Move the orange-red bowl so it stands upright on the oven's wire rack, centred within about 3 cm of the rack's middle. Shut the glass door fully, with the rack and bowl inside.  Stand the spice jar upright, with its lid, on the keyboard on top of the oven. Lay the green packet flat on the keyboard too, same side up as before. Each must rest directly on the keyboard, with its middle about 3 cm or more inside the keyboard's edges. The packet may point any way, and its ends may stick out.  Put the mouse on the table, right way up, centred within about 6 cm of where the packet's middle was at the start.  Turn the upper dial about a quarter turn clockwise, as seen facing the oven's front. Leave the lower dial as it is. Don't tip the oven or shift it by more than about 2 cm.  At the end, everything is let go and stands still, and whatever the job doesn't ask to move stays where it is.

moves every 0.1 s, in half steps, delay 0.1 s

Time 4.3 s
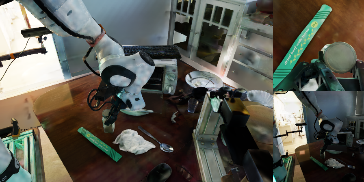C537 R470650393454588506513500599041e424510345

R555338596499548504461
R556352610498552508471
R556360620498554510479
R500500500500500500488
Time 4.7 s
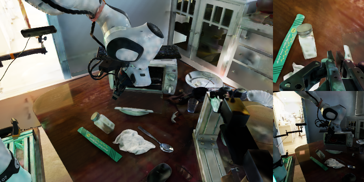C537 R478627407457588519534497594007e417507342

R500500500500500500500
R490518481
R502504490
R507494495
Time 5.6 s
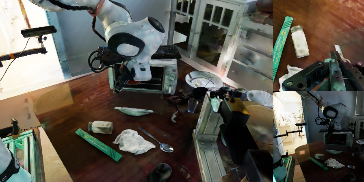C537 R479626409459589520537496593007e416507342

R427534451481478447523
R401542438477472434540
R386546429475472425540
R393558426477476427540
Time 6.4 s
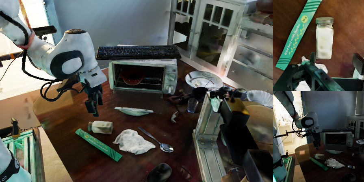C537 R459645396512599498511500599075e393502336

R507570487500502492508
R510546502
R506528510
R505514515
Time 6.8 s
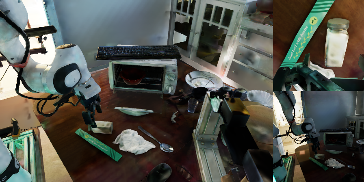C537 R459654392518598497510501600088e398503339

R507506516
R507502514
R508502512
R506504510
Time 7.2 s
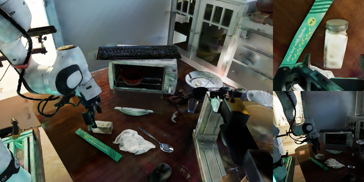C537 R459655393518598497510501599087e400503340

R503504507
R502504502
hold
hold
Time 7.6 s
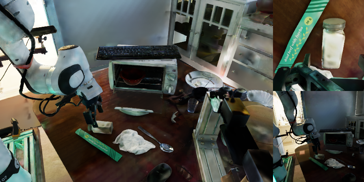C537 R459655394518598498511500599087e402503341

hold
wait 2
R500520500500498502494
R500544500500496502494
R500562502501496504490
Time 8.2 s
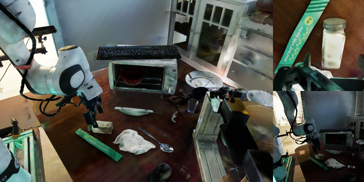C537 R460656394518598497510501599084e404504341

R501572506503498507494
R504570509504500509490
R508564510504500509495
R508546510503502507484
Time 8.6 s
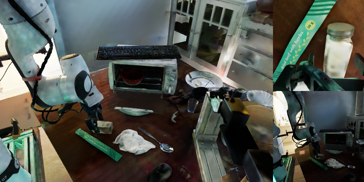C537 R459664393518598497508501600072e416507342

R504528509503502505488
R502514509502500502460
R500504508502500500460
R499500506500500498460
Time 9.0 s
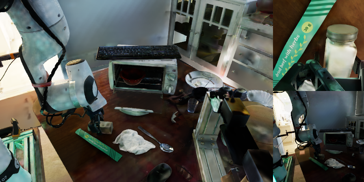C537 R460669394515599498509501600052e424510343

R500500502500500498460
R498500502500500500460
R498500502500500500460
R504478501500500500460
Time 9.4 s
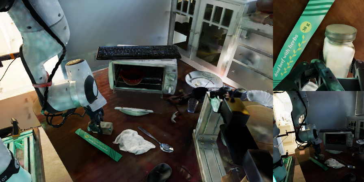C537 R460669394516599498509501600044e423510344

R510456500
R518428500500500500490
R524404495500500498490
R526390491498512500490
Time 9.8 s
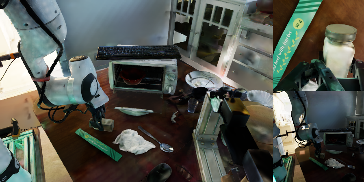C537 R462665398513599500511498599044e420508343

R523386489498524502490
R517386506498546510490
R513390527503562517490
R513392554509574524490
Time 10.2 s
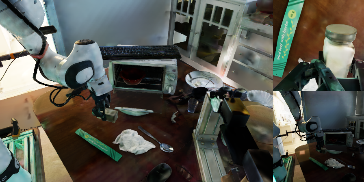C537 R467651400509600500530498595044e405504342

R513396574514582530490
R515390593523582538490
R516384608530580543490
R529372615539570545490
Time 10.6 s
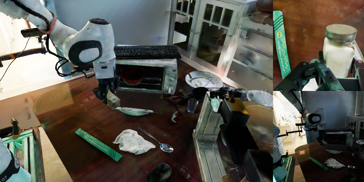C537 R470636411497600507566497575044e400503341

R539366621547562547490
R554364618554552544490
R567364617558546543490
R574366612561538540490
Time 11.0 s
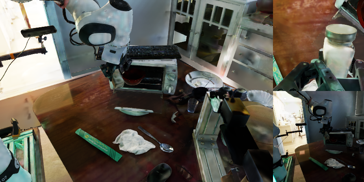C537 R478616427484593533588498548044e402503340

R580366611564534534490
R583384620567528529490
R584400631569524523490
R585434647572520519490
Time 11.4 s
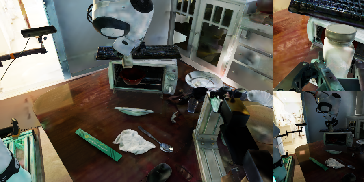C537 R490598442482575563596501527044e410505340

R592460663572520516490
R600482675572522509490
R602492683572522507490
R598494681569522505490
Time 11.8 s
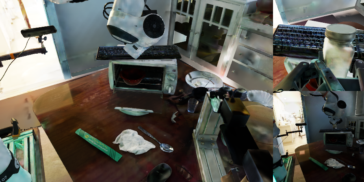C537 R502593463486548587599503515044e424510345

R600490675567524502490
R589492646558520498490
R578496621548518496490
R560508582534514495490
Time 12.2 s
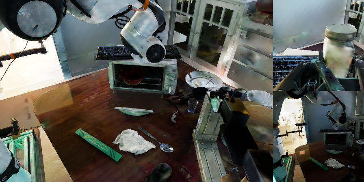C537 R513597485494521598600504506044e441523353

R544514552522510494490
R530510533515506495490
R520500523511506494490
R500500500500500500490
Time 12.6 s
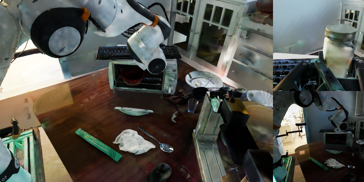C537 R518603491497513599600504503044e449532356

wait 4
R498502500502502498490
R500506500507504495490
R500506500507504495531
R500506500507504495531
R498506500505504495531
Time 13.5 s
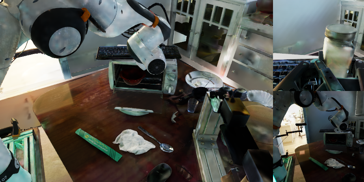C537 R518603491497512599600504502047e449533356

R500500500505504495524
R500488500505504495514
R502480500505504495505
R500478480505502497500
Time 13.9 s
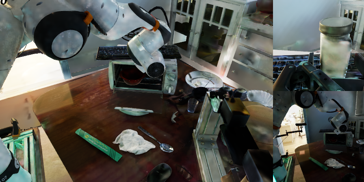C537 R518606491498512599600504502075e450534356

R497478456
R495476419
R491474390
R477474368495494497500
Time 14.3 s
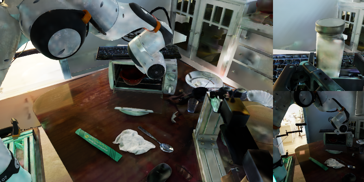C537 R520605486500511599600503500074e449532354

R465476359489490494500
R433482353470478485487
R410486348455470480487
R392492344445466478490
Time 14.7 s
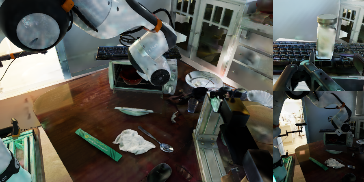C537 R519604467496518598600497505067e444523346

R385494340441468477500
R381512337442468475500
R382532336442470475500
R384550334443470478500
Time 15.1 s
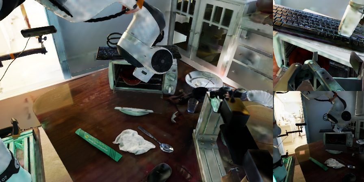C537 R506605446485545588596484524062e428511341

R388562337445470480500
R394566338447472480500
R399566341447472480500
R405570344449472479500
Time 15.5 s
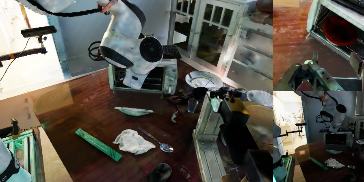C537 R492615424479569569588482544062e414505338

R410574348450472477500
R413582350454470478500
R417588353456470478500
R421592354457468481500
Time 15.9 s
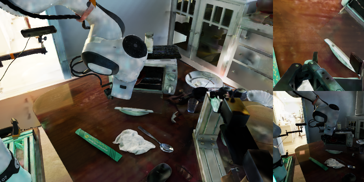C537 R479628403477585547578487561062e404503336

R422594357459466483500
R427592366463466484500
R431588375466468487500
R441590401474474488500
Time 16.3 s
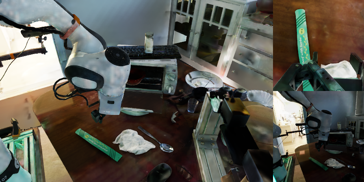C537 R468643384478594526567495574062e399502336

R452590428482480490500
R468580458487486493500
R479572481493490496500
R493550494496494499500
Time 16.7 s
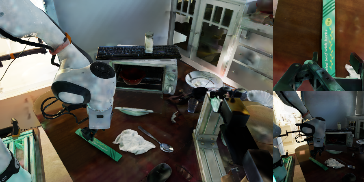C537 R460655373480597515560500580062e401502337

R500532500
R505518503
R507508504
R509506504
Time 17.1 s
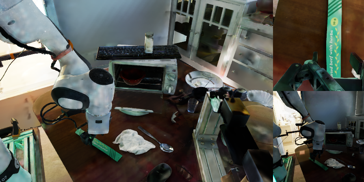C537 R458659372480597514559501581062e406503337

R507504506
R505504505
R503504505
hold
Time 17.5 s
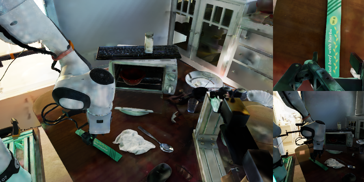C537 R459660373480597514558500581062e407503338

hold
hold
hold
hold
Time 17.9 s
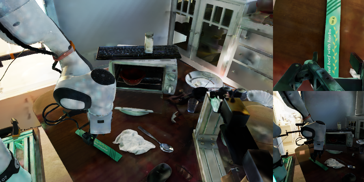C537 R459660373480597514558500582062e408504338

hold
R495512503500500500495
R490528508498500498495
R488540510500500500493
R483548511
R482548506500502502495
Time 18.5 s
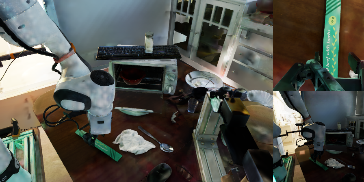C537 R459663374481597513557500582055e411504338

R484544507
R489530506
R493518505
R497508505
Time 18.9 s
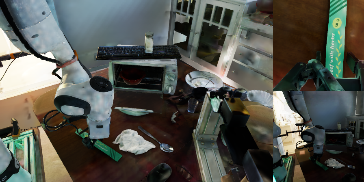C537 R457669374480597512557501582051e418507340

R501502506
R501498506
R501498504
hold
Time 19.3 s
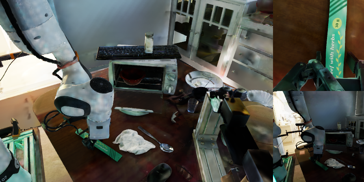C537 R457669375480597513557501582051e419507340

hold
hold
hold
hold
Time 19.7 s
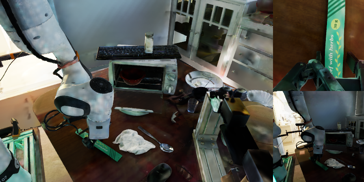C537 R457669375480597513558501581051e419507340

R500500500500500500460
R500500500500500500460
R500500500500500500460
R500500500500500500462
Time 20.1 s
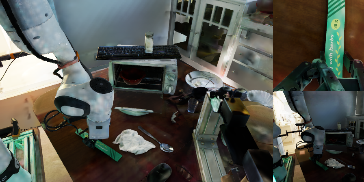C537 R457669375480597513558501581034e419507340

R500500500500500500471
R498500500500500500473
R503478497500500500473
R508456493500500500473
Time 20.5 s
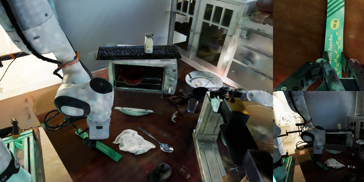C537 R457669375480597514558501581027e418507340

R515418497
R518382500500498500490
R518364522500492500490
R515358544498488498490
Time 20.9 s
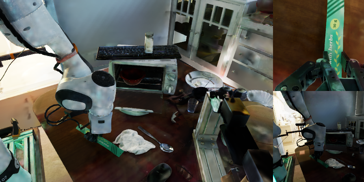C537 R459661377480597515556499583027e411505339

R507360573496484499490
R499368598496482499490
R498372612494480499490
R500376616494480501490
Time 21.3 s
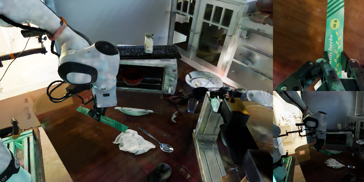C537 R462642391480597516548495588027e395502337

R502378615494480501490
R506380614494480501490
R508382614494480501490
R510384615493480503490
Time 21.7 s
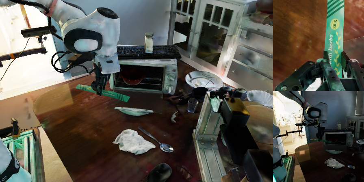C537 R462623411480597515535493593027e392502338

R514396624493480503490
R519406631493480503490
R525428642493480505490
R527446651493480505490
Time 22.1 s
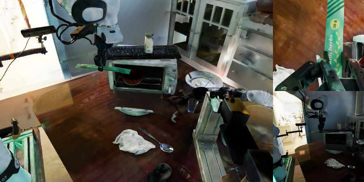C537 R462607431480597513522491597027e397503341

R533472661494480507490
R536490665494482507490
R542506668494482507490
R543512671492482507490
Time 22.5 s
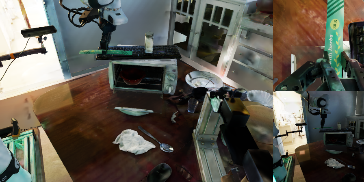C537 R463601456479597512508490599027e413508349

R543514661493484505490
R545514651493488503490
R545520616493492503490
R544526583492498500490
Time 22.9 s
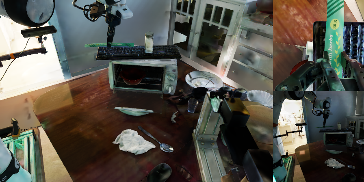C537 R465603480476596510496488599027e430521364

R539536545492502500490
R535544518490504498490
R531538498491506496490
R527530489491506494490
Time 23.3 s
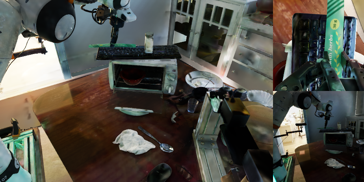C537 R467610490473596510493488599027e436532373

R525522487491506492490
R525518489491506492490
R525512489494506490490
R524506491494506490490
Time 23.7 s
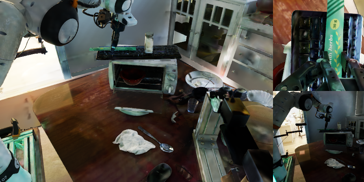C537 R467614489471595508493489599027e437534374

R525506489494506490490
R525506489494506490490
R525506489494506490490
R525506489494506490490
R524504491494506490490
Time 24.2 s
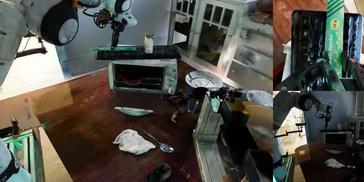C537 R467614489472596508493490599027e437534375

R521504490495506493490
R514502491
R510502492
R508502491
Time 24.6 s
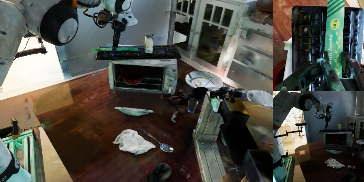C537 R469614489475597507495491600027e437535375

R504502493
R501502494
R499502496
R497502495
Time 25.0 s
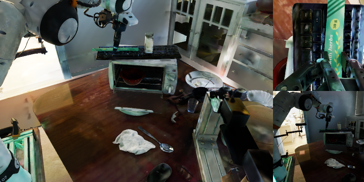C537 R470614489476597507496492600027e437535375

R497502497
R497502497
R497502497
R497502497
R497502497
R497502497
R497502497
R497502497500498502522
R497502497500498502522
R497502497500498502522
R496496501500498502514
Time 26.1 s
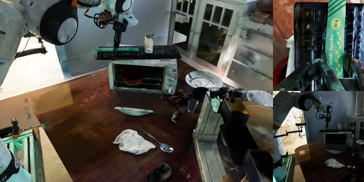C537 R471615488476597506496493600039e437534375

R495470505502500502505
R494444507
R500422490503508503500
R504404474502514502500
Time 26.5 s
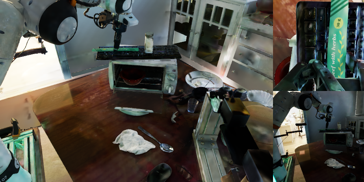C537 R471614487477597506496493600049e436533374

R512412433501532504514
R516430399501546506514
R524456358501560506524
R529472334501570504514
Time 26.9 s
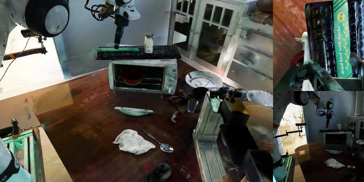C537 R476605478478597509511493599062e433525367

R528488320500576502524
R523494317500580500517
R518504320500582500513
R517508328500582500507
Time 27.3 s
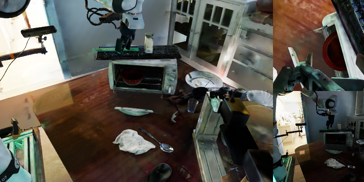C537 R485605452481597515547495588084e424512351

R517516334502580500500
R520520341502580498500
R523526347504580499500
R525530354504580499500
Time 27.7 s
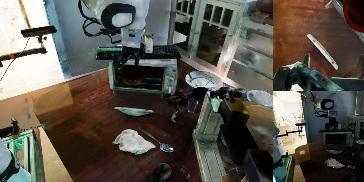C537 R492611423488597520579497561088e411505341

R528532359504578501500
R531534364504578501500
R537538367506578499500
R540540370506578499500
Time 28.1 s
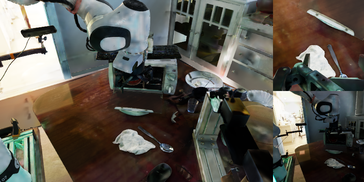C537 R498619397497598522597498525088e403503336

R542544372506578499500
R546546373506578501500
R549550376506578501500
R553554376506578501500
